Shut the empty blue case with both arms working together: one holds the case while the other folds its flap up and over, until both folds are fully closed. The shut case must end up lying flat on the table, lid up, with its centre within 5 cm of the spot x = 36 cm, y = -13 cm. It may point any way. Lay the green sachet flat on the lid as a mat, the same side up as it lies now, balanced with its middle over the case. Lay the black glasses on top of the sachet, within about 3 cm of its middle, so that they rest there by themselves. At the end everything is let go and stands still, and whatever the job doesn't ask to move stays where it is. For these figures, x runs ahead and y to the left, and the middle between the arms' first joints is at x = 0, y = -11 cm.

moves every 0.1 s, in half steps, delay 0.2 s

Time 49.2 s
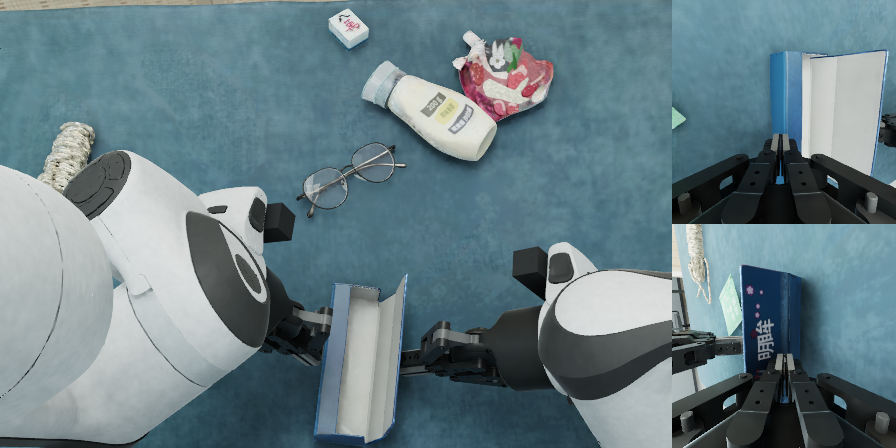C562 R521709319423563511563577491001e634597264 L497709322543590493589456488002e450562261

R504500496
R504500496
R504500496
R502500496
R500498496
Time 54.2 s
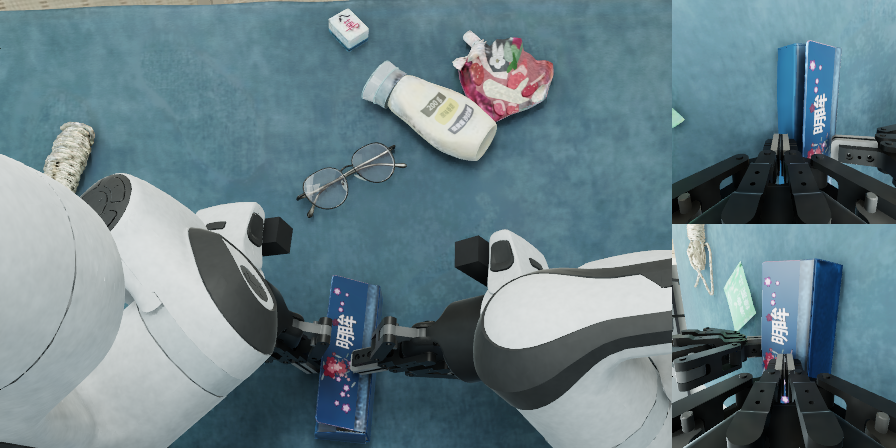C562 R510707319425566507566575494001e625595274 L497713321544590495589456490002e449564265

R492506508500506506499 L498506502
R494514508500506506499 L498506502
R492520508500506506499 L498506502
R492526508500506506499 L498506502
R490524509500504506499 L498506502
R488526509500504506499 L498506502
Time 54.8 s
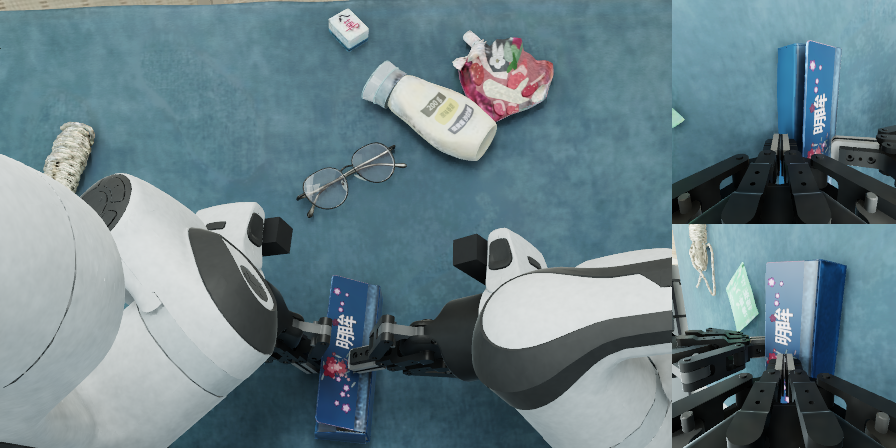C562 R510707319425566507566575494001e625595274 L497713321544590495589456490002e449564265

R487526513502504508499 L498506502
R487526513502504508499 L498506502
R487530513502504508499 L498506502
R487534513502504508499 L498506502
R487534513502504508499 L498506502
R487534513502504508499 L498506502
R487534513502504508499 L498506502
R487534513502504508499 L500506502
R487534513502504506499 L500506502
R487534513502504506499 L500506502
R487534513502504506499 L500506502
R487534513502504506499 L500506502
R493512512502504508499 L500506502
R499488512500504508499 L500506502
R495482512500504508499 L500506502
R489476511500504508499 L500506500
R485480511500504506499 L500508500
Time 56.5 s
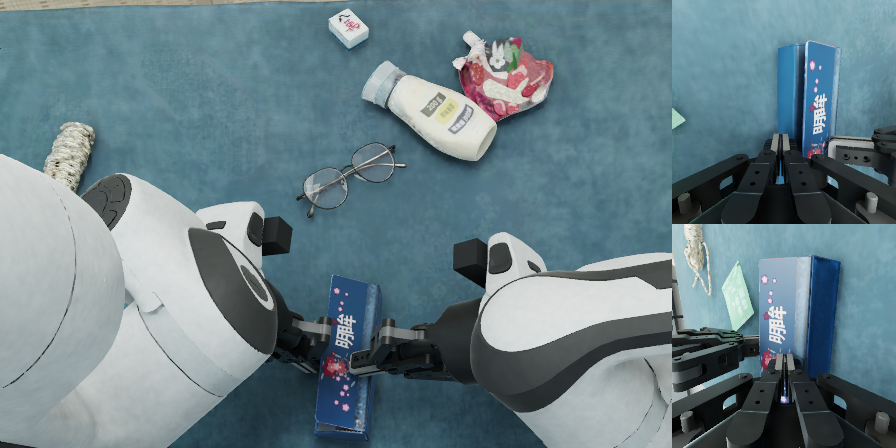C562 R510708319426566507566575494001e625595275 L497713322544590496589456490002e449564265

R484486507500504506499 L500508500
R488494505 L500508500
R492498504 L500506500
R494500504 L500506500
R494500504 L500506500
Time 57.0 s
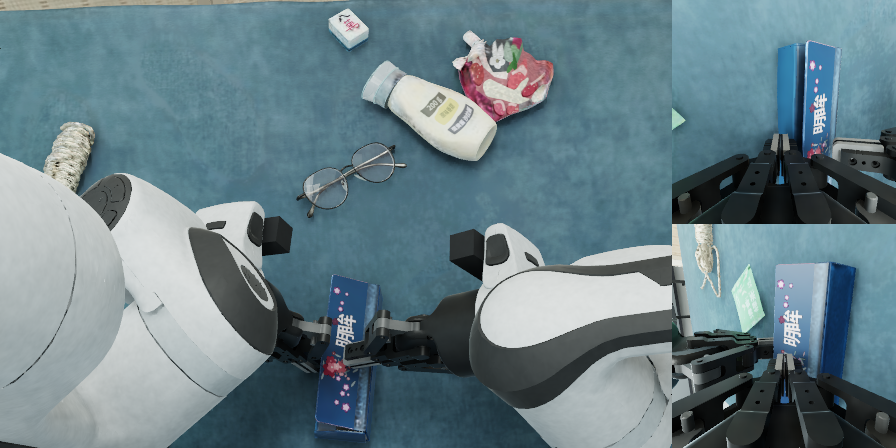C562 R508705320425565508565576494001e625595274 L497713322544590496589456490002e449564265

R494500504 L500506500
R494500504 L500506500
R494500504 L500506500
R494500504 L500506500
R494500506 L500506500
R494498506 L500506500
R494498504 L500506500
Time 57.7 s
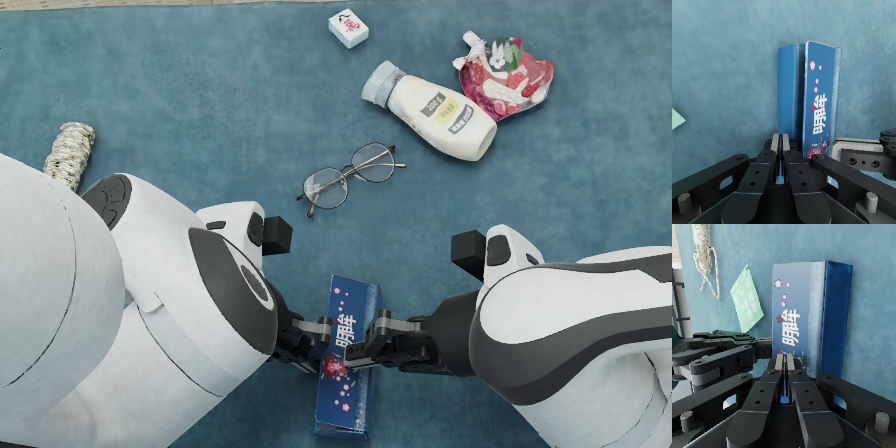C562 R508705320425565508565576492001e625595274 L497713322544590496589456490002e449564265

R494498504 L500506500
R496500504 L500506500
L500506500
R502502504 L500508500
R504502504 L500506500
